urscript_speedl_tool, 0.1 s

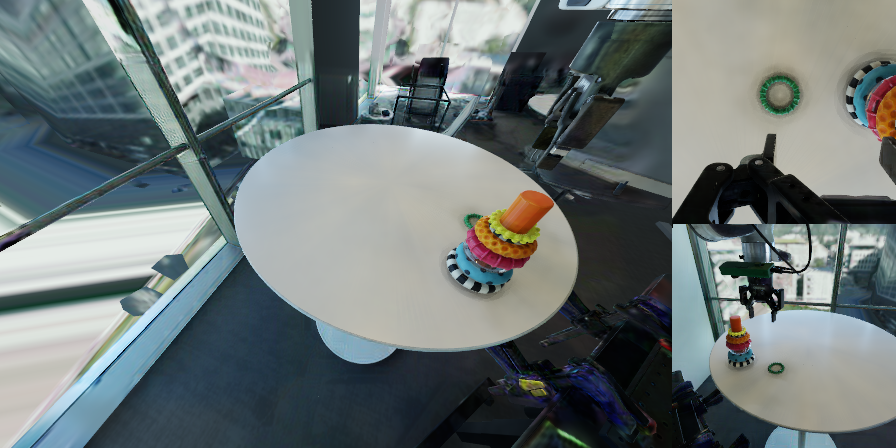R 347 172 326, 1 100 -2, -50 -1 -87, 76. Camera 378, 1 72 69, 100 -1 0

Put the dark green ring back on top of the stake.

speedl(in_tool([0.000, -0.042, 0.220, 0.02, -0.01, -0.02]), a=5)
rq_move(32)
